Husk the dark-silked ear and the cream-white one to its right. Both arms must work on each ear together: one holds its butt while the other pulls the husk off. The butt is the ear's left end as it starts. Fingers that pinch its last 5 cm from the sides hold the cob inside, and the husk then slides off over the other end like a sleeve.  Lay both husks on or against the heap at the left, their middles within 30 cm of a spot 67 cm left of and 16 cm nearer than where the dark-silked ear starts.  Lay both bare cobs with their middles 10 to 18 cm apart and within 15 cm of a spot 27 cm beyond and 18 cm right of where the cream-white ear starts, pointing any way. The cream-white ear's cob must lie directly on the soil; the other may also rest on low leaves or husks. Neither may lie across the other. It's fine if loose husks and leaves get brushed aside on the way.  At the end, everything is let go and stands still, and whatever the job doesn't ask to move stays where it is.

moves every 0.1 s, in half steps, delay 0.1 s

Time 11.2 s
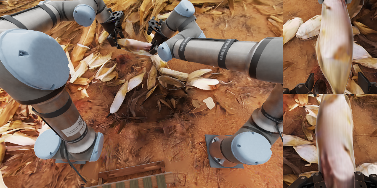C564 R509661401453587510521500598049 L471657410534594493479500402087

L510528497
L505516497
L502508499
L500504500
hold
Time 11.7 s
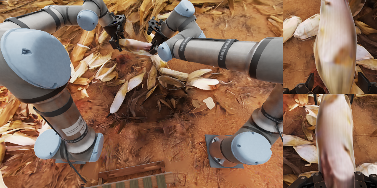C564 R509661401453587510521500598049 L472660409534594493479500402087

hold
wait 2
R502500499 L498500501499500503460
R504500498 L497500499499500503460
R504500498 L496500500499500503460
R506500499 L494498501
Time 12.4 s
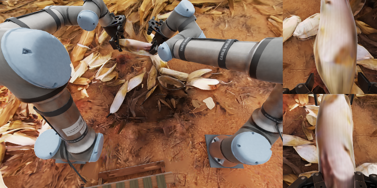C564 R510661400453587510521500598049 L472660409533594492479499402075

R506500499 L494498501500500500460
R507500501 L494498501500500500460
R531502494 L468498508500500500460
R556502490 L441496514500500500460
R583504484 L413494520
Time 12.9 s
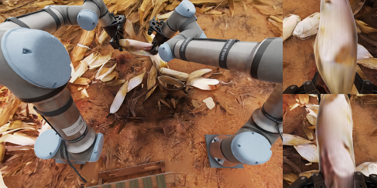C564 R513662399453588510521501598049 L468661410533594492479499402070

R599504480 L393492524
R611504478 L378490528
R617506477 L369488528
R621506475 L367488527
R621506475 L365488528
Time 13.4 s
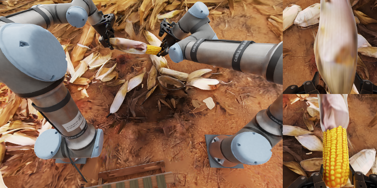C564 R529662396453588510521500598049 L451660414533594492479499402070

R622508481 L365488528
R622508486 L365488528
R626512497 L364490526
R628514510499500498490 L363492525
R641520532498500496490 L354492521501504502490
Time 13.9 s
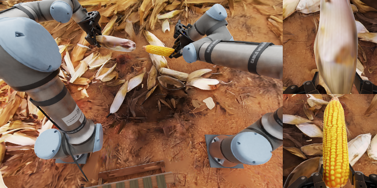C564 R546663395453587510521500598049 L433658417533594492479499402070

R651524552499500494490 L346490518502506504490
R661528569499500494490 L325488514503510505490
R668532582498500492490 L307486510502512508490
R671534589498500492490 L291486505503514510490
R673534592498500492490 L280486502504516511490
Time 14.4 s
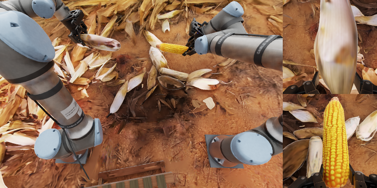C564 R572668405456589509521500598049 L404657420530595492474499403070

R674534594498500492490 L275490497505518513490
R674536594498500492490 L273492497505518513490
R672542593498500492490 L270498496505518513490
R671550591498500492490 L270502496505518513490
R652564581499500494490 L273510497505518513490
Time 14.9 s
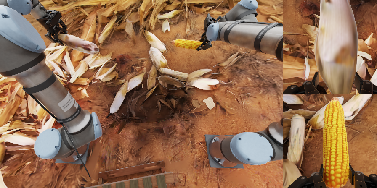C564 R595672418459591509521500598049 L374656420523597492467500406070

R633578569 L275516497504518511490
R607594553 L297538499503516510490
R587606542 L318558501502514508490
R564616529499500498490 L356580503503510505490
R546624521 L387594505503506505490
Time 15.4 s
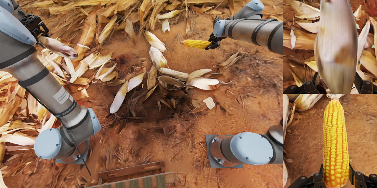C564 R612685426461592508521500598049 L343661420517598491459499409070

R532626512 L419588506
R523628508 L444578506
R515612503 L461566503
R512598500 L471556502
R509580500 L480540502
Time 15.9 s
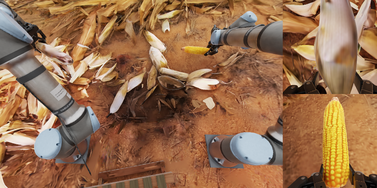C564 R616704428461592508521500598049 L333673421515599492458499409070

R508568498 L488526500
R506548499 L494514501
R504534498 L496508500
R504520498 L497504499
R502512499
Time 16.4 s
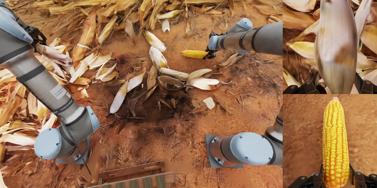C564 R616710428461592508521500598049 L332676421515599492458499409070

R502508499
R502506499
R502506499
hold
hold
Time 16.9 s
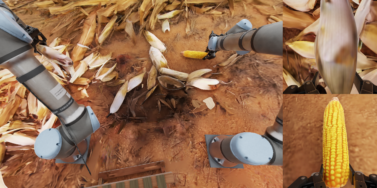C564 R617711428461592508521500598049 L332676421515599492458499409070

hold
hold
hold
hold
R500496500500500500539 L501498502500500500514
R500494500500500500539 L501496502500500500510
